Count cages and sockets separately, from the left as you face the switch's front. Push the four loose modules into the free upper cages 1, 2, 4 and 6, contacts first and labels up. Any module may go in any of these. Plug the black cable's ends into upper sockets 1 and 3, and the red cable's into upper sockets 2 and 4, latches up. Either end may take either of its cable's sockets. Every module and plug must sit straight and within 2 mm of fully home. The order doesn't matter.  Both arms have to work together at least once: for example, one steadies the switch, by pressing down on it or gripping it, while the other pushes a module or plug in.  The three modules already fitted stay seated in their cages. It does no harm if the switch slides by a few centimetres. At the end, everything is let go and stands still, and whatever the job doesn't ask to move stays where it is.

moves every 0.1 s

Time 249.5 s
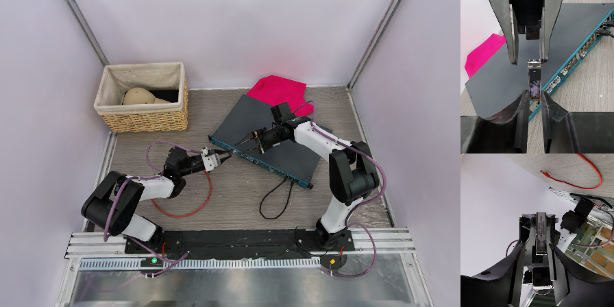C561 R503700371417555499532547418026 L496704368595504532527545415012

L500500502
hold
L499503501
L499502501
L500501501
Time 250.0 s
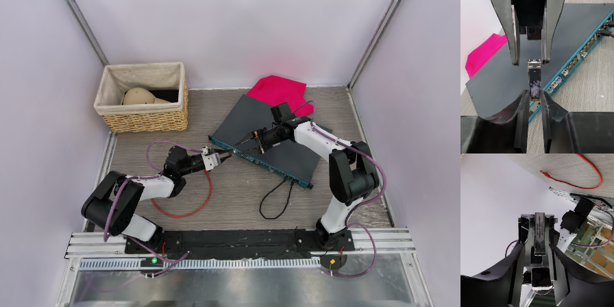C561 R503700371417555499532547418026 L496703368594505533527544415012

L500501500
hold
hold
R495499496500500499508
R490499492500500498508
R487498490500501498506
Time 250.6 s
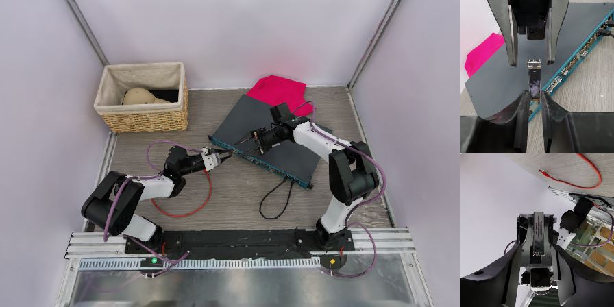C561 R502700370417556498533546418034 L496704368594505533527544415012

R485497490
R486495494501503498500
R487491498503503499500
R489488501504503500486
R492488502504503500486
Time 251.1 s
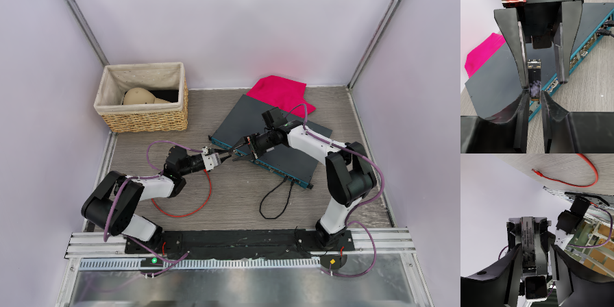C561 R497702366418557496535544417026 L496704368595505532527544414012

R495489504504503500486
R497491502503503500495
R498492502503502500491
R498493501503502500494
R499493501503502500485
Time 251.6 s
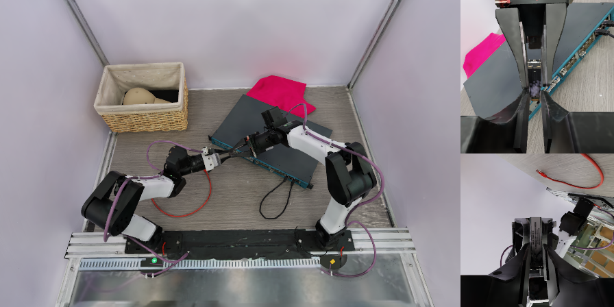C561 R496702367418557497534545417013 L496704368595505532527544414012

R499494500502502500487
R499494500502501500488
R499494499502501499488
R499494499502501499488
R499494499
R499494499
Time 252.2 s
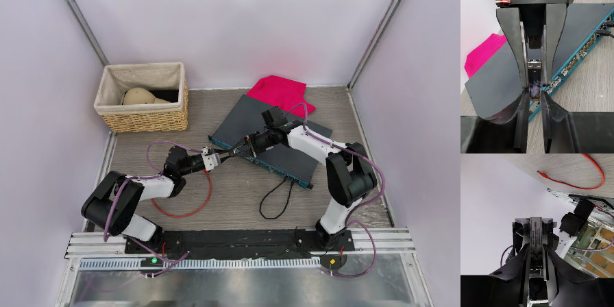C561 R496701368418557499533546418013 L496703368595504532527544415012

R499496499
R499497499 L500502500
R499498499 L500503500
R499498499 L499503500
R499498499 L499503500
R499498499 L499503500
R499498499 L500503500
R499498499 L500503500
R499498499 L500503499
R499498499 L500503500
R499498499 L500503500
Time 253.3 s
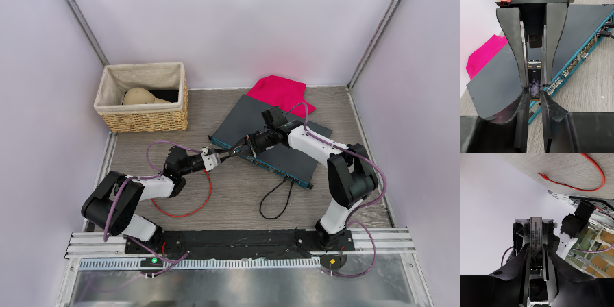C561 R496701368419558500533546418013 L496703368595504532527545415012

R499498499 L500502500
R499498499 L500502500
R499498499 L500502500
R499498499 L500502500499500500514
R500498499 L500502500499500500514
R500498499 L500502500500500500513
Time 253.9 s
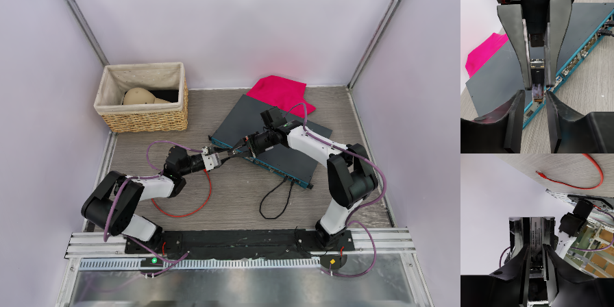C561 R495701366419558498534545418013 L496704369594505533528544415024

R501498503
R503499507
R503499506
R502499505
R501499504 L496501499
R501499504 L491503498
R501499504 L483507497
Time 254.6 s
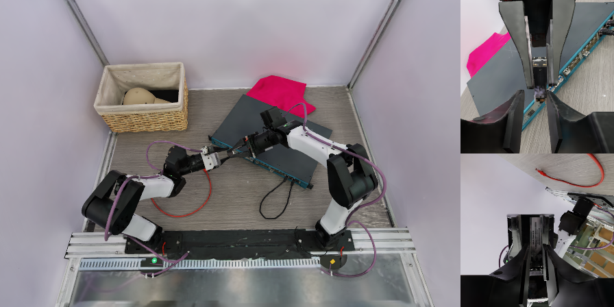C561 R495700366418558498534546418013 L495704369594504534528545415025

R501500503 L476512495
R503505499505500494490 L473514493
R506509497509500487490 L474513492500502500500
R512517493516500475490 L481515490491503497500
R517523491522500466490 L487517489482503495500
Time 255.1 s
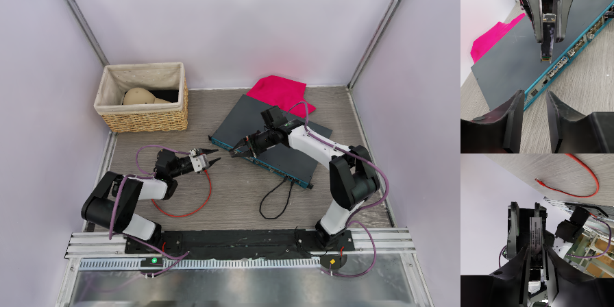C561 R497701367424565504538549421013 L485708370593504536531542415025

R519528488525499459490 L496518488474503493500
R524533488526499455490 L502518488468502491500
R529537492527500452490 L506517488465502490500
R533538495528502451490 L506517490464501490500
R535536497529502450490 L507513492464501490500
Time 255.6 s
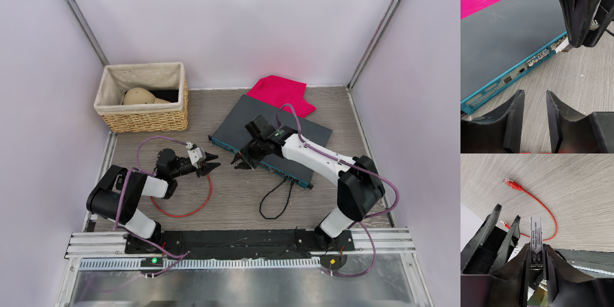C561 R500709360458587525563548439013 L485715367593509535534507406025

R537533499530502450490 L508510494465501489500
R540531500531503450490 L509507496465500489500
R542530501532503449490 L509508496465500489500
R544533501532504448490 L509507496465500489500
R546536501531505447490 L509507496465500489500
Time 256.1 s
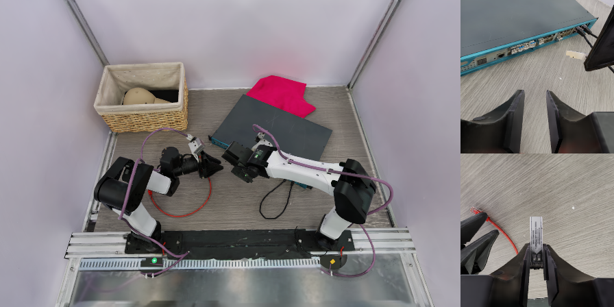C561 R504717355498584554584531456013 L487721366593512534536465413025

R548541505531509447490 L509506496466500489500
R549541509532512448490 L509505496466500489500
R545536520526516459490 L509504496467500489500
R538527529521518471490 L510503497467500489500
R529507531517514483490 L509501497473501490500
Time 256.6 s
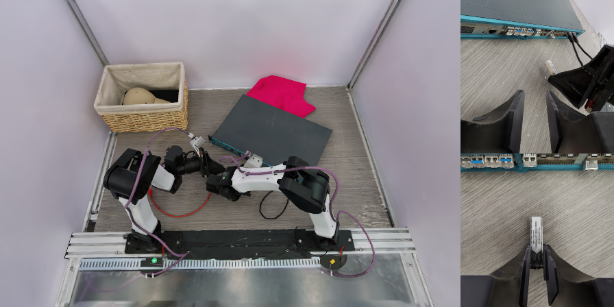C561 R513736356540564566584502447013 L489726365593516532534430437025

R524495527514509489490 L507498497478501491500
R521491517510503489490 L505495497487502493500
R517493509508500488490 L504493498493502495500
R515494506507499488490 L504492499497503496500
R515494505506498488490 L504492499499503497500
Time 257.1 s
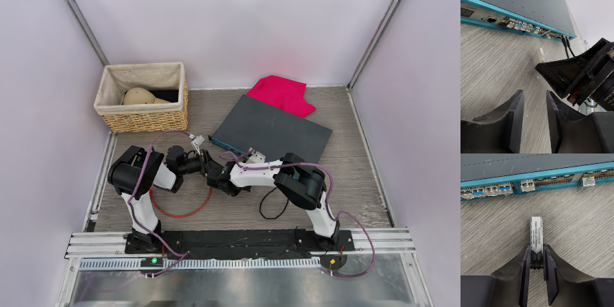C561 R515736361544561566580506440013 L490726365594517531531419449025

R515495505506498487490 L503493499500503497500
R515495505505498487490 L503494499501503498500
R514496504505498488490 L502495499501502498500
R511496504504498491490 L502496500
R506495504504498494490 L501498499
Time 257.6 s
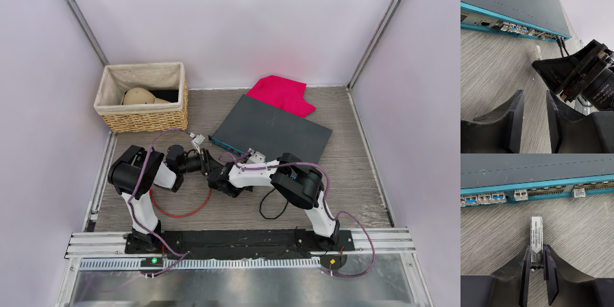C561 R518735362549554568581501441013 L491725365595514529528419449025

R504496503503499497490
R502498502
hold
hold
R500502499
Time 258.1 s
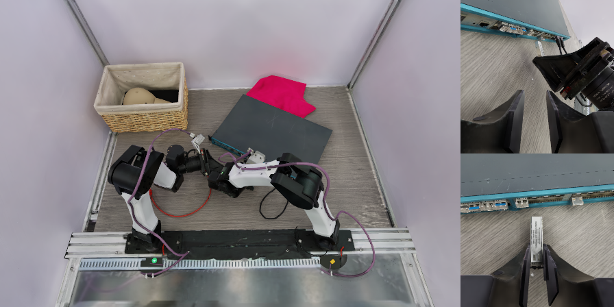C561 R519734363550551570581500442013 L491725364595514529528419448025

R500502499
R500502499
R500502499
R500502499
R500502499
R500502499
R503501501497499497490
R507501504494497494490
R508501506495498494490
R508501508496499495490
R506501508497499497490
R503501508
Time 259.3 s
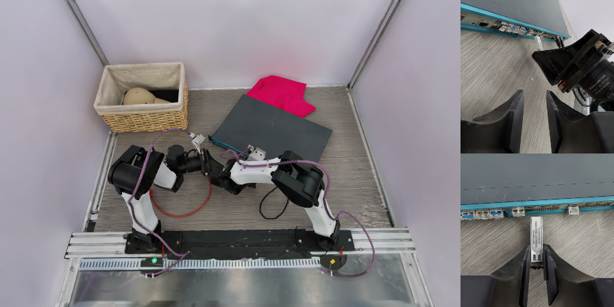C561 R521734365552552568582494442013 L491725364595514529528419448025

R502500508
R501500507500499499490
R501499505
R500499504
R500499503
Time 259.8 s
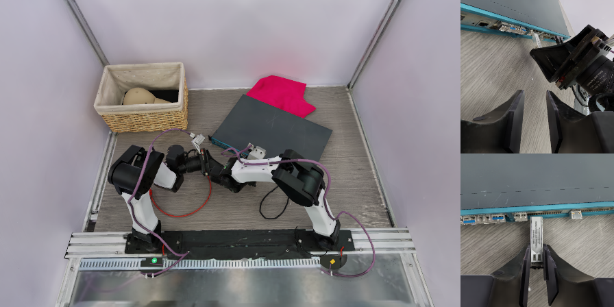C561 R522734366552552568582494443013 L491725364595514529528419448025

R500499503
R501499503
R501499503
R501499503
R501499502
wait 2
